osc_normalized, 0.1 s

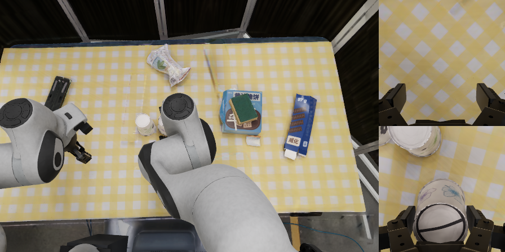R 421 -55 123, 0 0 -100, 32 -95 0, 57. L 369 263 173, 0 0 -100, -66 -76 0, 76. Camera 209 -91 1012, 29 2 -96, 6 -100 0

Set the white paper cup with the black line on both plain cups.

[0.015, 0.021, 0.084, 0.000, 0.000, 0.000, -0.33, 0.000, 0.000, 0.000, 0.000, 0.000, 0.000, -0.80]
